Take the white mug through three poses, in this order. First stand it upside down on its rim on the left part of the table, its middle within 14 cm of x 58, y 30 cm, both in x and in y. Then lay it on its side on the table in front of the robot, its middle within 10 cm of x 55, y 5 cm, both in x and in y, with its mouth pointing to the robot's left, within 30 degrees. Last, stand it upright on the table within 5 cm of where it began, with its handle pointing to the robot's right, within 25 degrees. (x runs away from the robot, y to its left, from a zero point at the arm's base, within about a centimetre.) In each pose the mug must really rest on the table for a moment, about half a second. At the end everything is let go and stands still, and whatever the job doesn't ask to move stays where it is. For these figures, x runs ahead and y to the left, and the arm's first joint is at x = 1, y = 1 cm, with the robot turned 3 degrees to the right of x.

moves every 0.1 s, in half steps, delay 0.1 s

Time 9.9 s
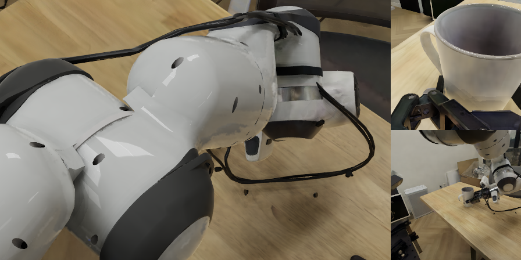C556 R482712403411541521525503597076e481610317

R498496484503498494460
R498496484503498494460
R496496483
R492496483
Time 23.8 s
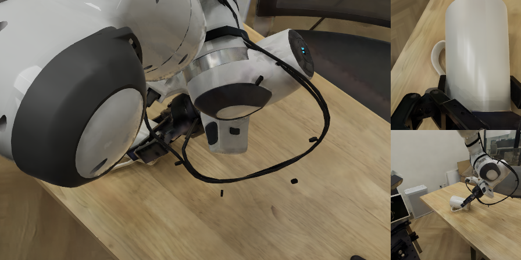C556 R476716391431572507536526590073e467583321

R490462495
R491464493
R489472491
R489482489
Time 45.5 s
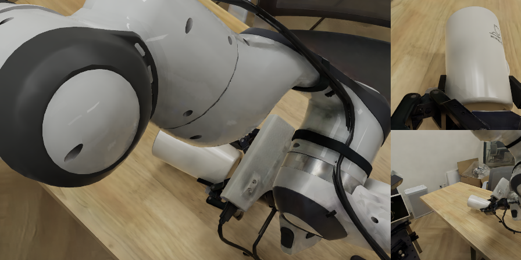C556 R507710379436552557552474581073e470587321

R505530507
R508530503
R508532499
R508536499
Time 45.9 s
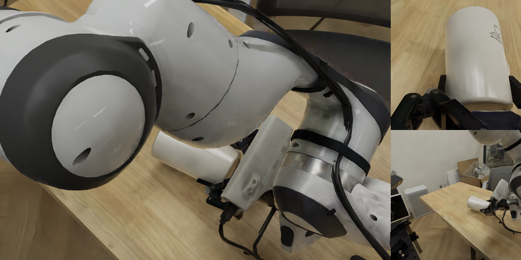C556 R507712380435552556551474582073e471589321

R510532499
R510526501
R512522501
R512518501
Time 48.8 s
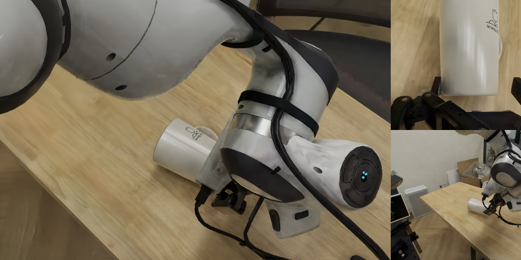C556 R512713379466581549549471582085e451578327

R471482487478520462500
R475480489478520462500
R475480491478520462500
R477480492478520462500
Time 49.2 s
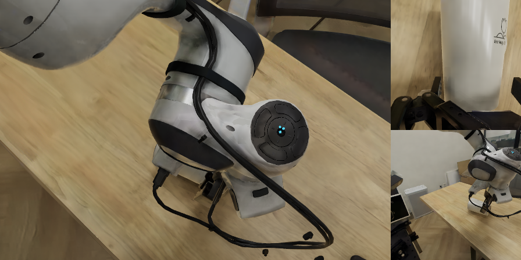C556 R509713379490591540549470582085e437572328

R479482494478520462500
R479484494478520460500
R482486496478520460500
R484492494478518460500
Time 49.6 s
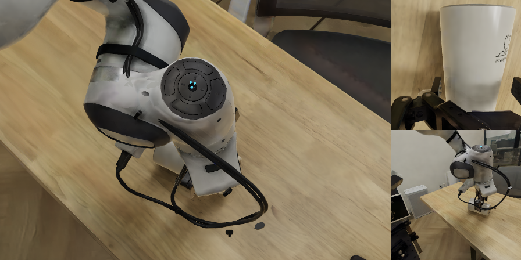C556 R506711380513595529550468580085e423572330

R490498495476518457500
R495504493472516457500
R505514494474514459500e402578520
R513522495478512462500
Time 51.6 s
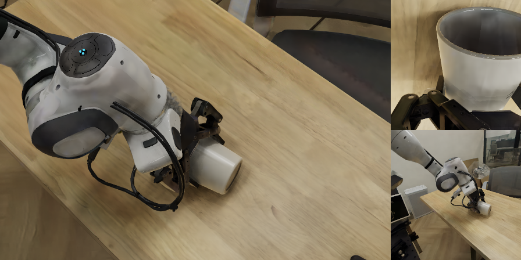C556 R507717381544589510550467580076e404589335

hold
hold
hold
hold
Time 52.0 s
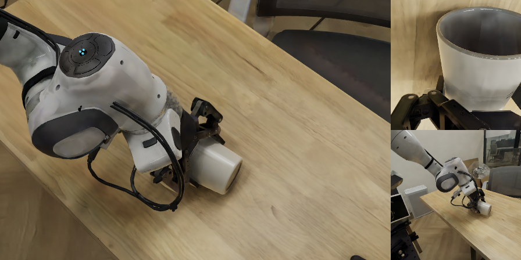C556 R507717381544589509551466579076e404589335

R500494498
R498486498
R498466498
R498446498
R498418498
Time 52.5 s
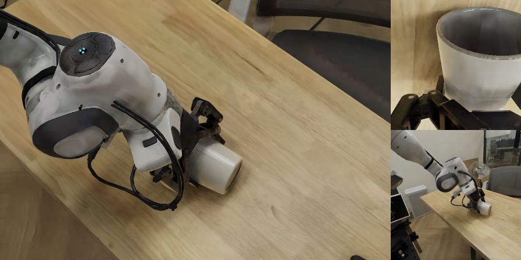C556 R508716381544589509551467579076e403589335

R496396498
R486408495
R477432492
R473454487
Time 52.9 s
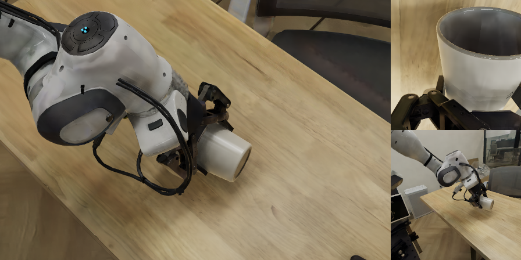C556 R510707382546588508550466580076e401587333

R477466486
R481468488
R481466492
R480468496
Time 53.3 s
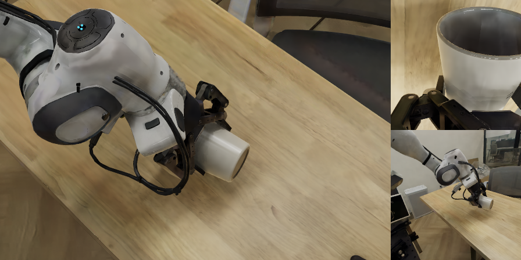C556 R509707380546589508551467580076e400584332

R482474500
R488484501
R496492502
hold
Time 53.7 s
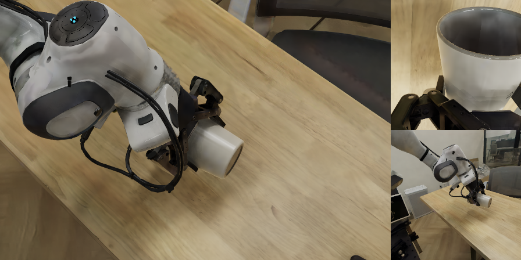C556 R506703380544590509552467579076e399581330

R508502503
R508504503
R508504503
R508504503
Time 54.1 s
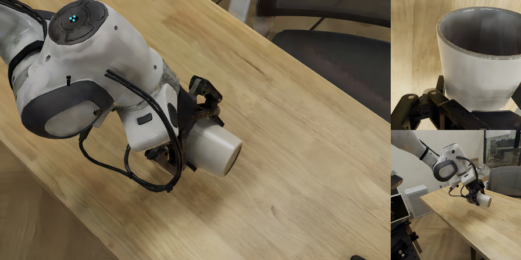C556 R506703380543590509552467579076e399580330

R508504503
R508504503
R508504503
R508504503
R508504503488478495490
R506504505479456494490
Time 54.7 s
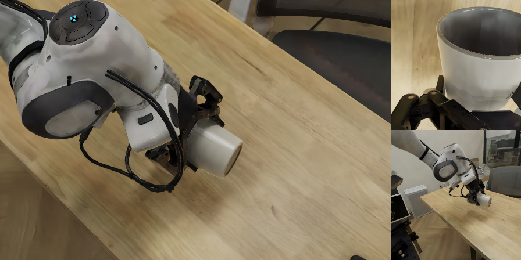C556 R506703380543590509549468581076e399580330

R506504505465424490490
R503504506453402487490
R499502508447384489490
R493496511443376490490e567444489
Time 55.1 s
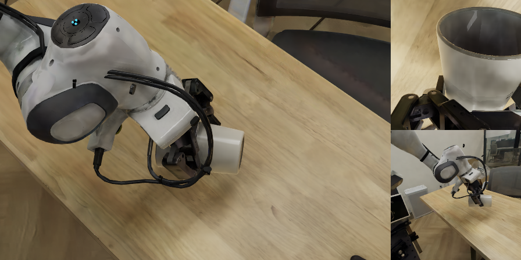C556 R509705379546589507504490599076e403579331

R487490513440372492490
R483484510440370494490
R479482506440368494490
R478482502440368494490
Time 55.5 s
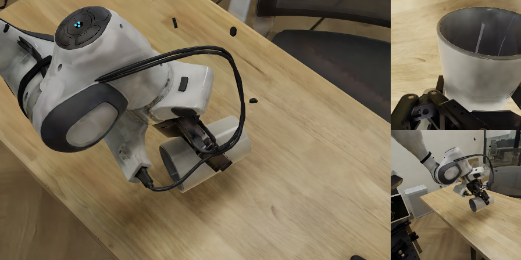C556 R510705380547588507440526576076e411575331

R476484500440370494490
R474484499440372494490
R474486499446384495490
R474488499452394495490
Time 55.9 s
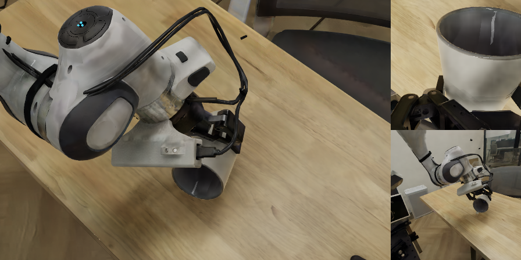C556 R511705380546588507412546510076e417571329

R465484509458422494490
R458480516463446490490
R451480523465460487490
R449482527464466482490e406524499
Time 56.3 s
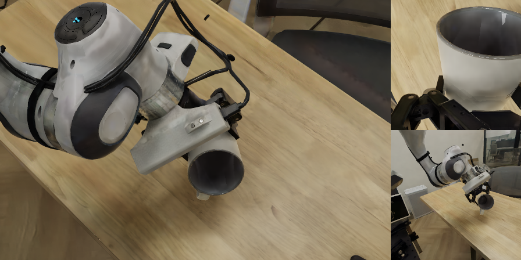C556 R508703381548588504417546469076e415569328

R455490532464468478490
R467496531464472474490
R477500532465474472490
R483502532465474470490
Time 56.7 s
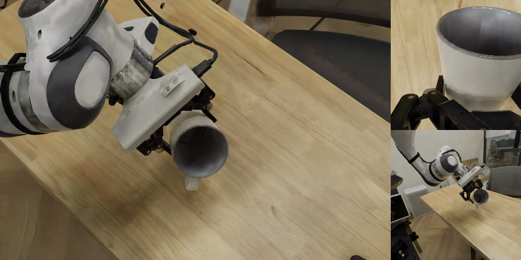C556 R501701384555584496428545446076e403573328

R483502534465472470490
R483502534465472470490
R481500532465472470490
R481498532465472472490
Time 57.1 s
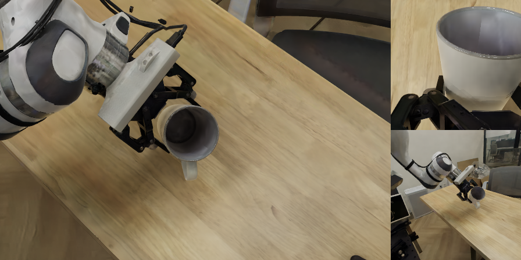C556 R497702388565575491442541429076e394581329

R481496532463470472490
R481496532463470472490
R481496532463470470490
R481496532463470470490
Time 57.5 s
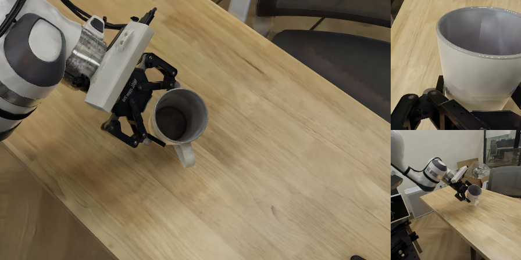C556 R494703392574566488458532415076e387589328

R481498530461468470490
R479498530461468470490
R479500530461470470490
R479500530463470470490
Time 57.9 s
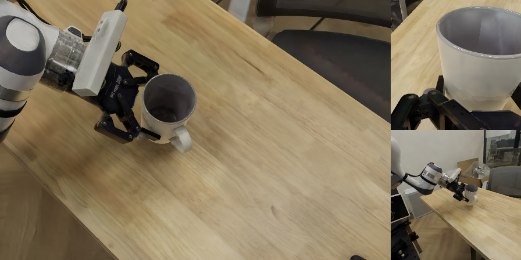C556 R490704396583555489475518405076e382597328

R479504532463470470490
R479506530463470470490
R486504521472478475490
R491510513484486482490e488538495
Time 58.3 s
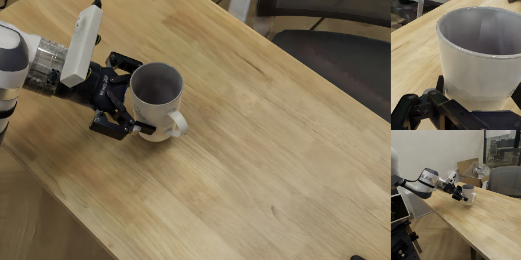C556 R487706400590544493491503400076e378604327

R497512506491492487490e496528500
R500512500497498492490
R500516498
R498518498
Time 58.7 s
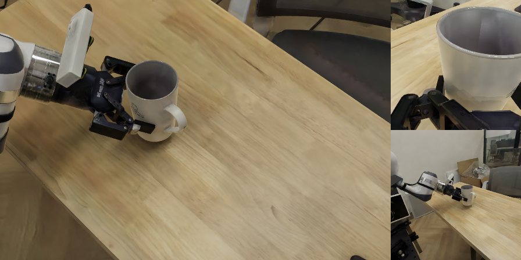C556 R487707401591540495495499400076e378608327

R500520498
R500522498
R500522496
R500518496
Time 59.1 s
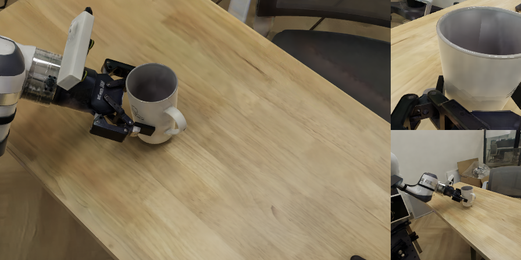C556 R487709402591540495495499400076e378609327

R500514496
R498508496
R498506496
R498506496502502496514
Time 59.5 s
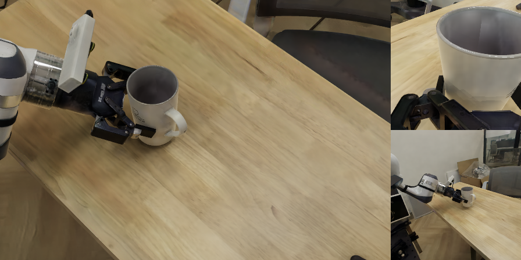C556 R487710402591540494494499400076e378610327

R498506496500502496509
R500504498500500498509
R500504500500500500505
R500506500
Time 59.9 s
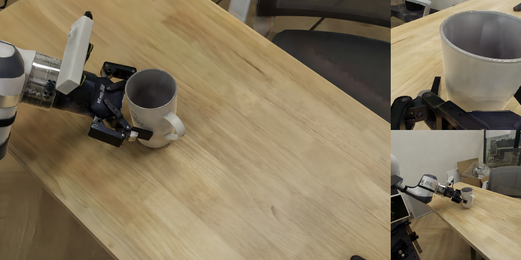C556 R487710401592538494494499400085e378610327

R500506500
R500506500
R498506500
R498506500
R498506500
R498506500
R498506500
R500504500
hold
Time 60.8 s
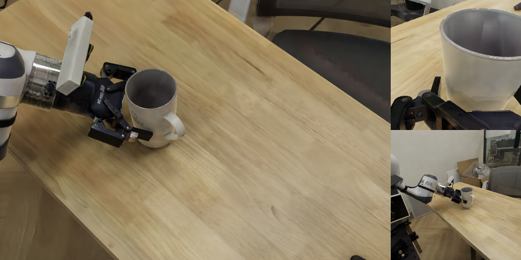C556 R487711401592539494494499400085e378610327

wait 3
R494498499
R488496499
R482492498
R476490500
R470486499
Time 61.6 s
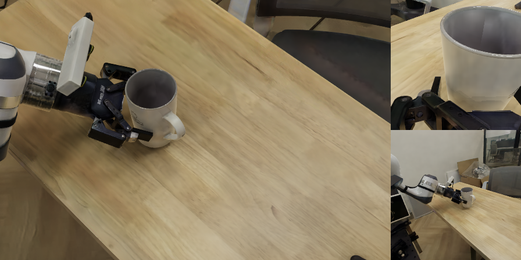C556 R486711402592539494494499400085e378610327

R466482499
R462478496
R458474494
R455468491
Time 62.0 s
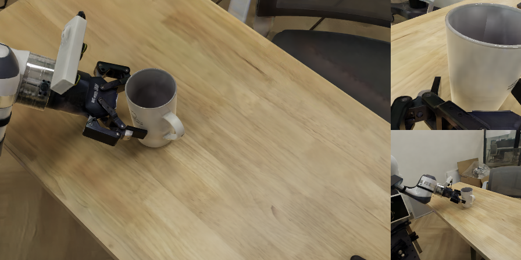C556 R483711403592539496496499400085e377610326

R453464491
R449458489
R449454487
R449446485
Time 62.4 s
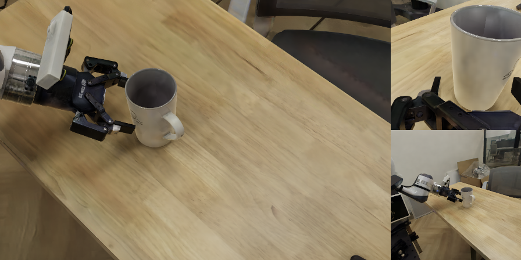C556 R478708404592538497496500400085e374608324

R449438483
R456426480
R460416476
R471432473496504502500e486430477
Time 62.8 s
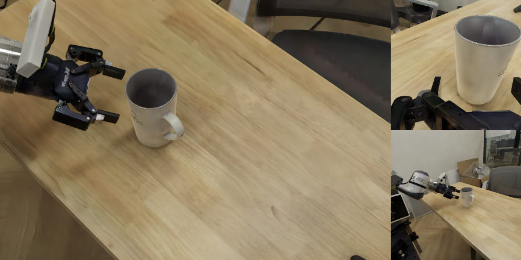C556 R472701406592538497496502400085e372604322

R481452472496504502500e492442481
R487470471494504501500
R491480473496504502500
R490484475496504502500
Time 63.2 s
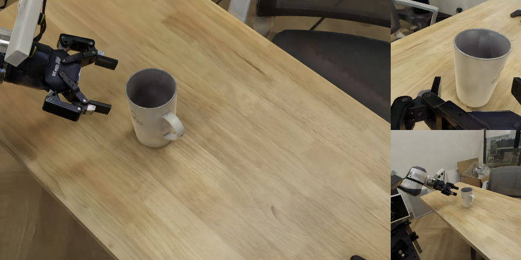C556 R471697405592538496495501400085e371599321

R490486477
R488486481
R489488485
R493492491
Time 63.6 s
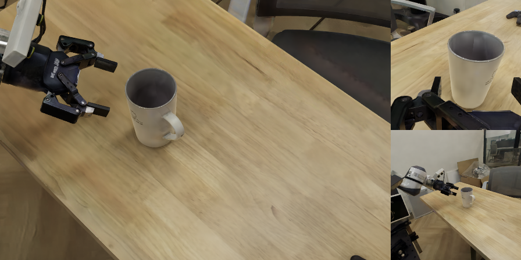C556 R470695403592538494494500400085e371597320

R496496496
hold
R504502502
R504502504
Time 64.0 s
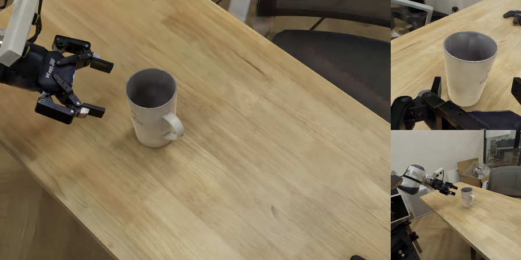C556 R469695402592539494493500400085e371595320

R504502504
R504502504
R504502504
R504502504
R504502504
R504502504
R504502504
R504502504
R504502504
R504502504
R504502504
R503502506
R501502506
R501502506
R499500506
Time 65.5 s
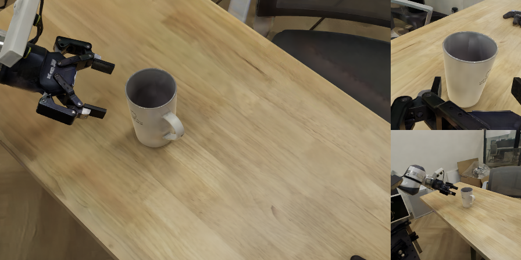C556 R469695402592539494494499400085e371596320

R500500504
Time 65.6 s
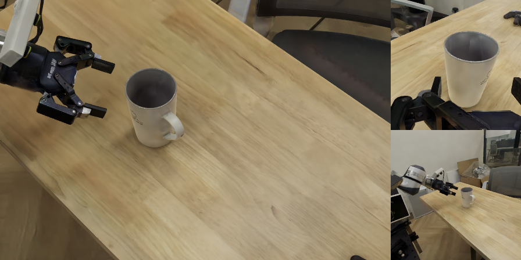C556 R470695402592539494494499400085e371596320

done
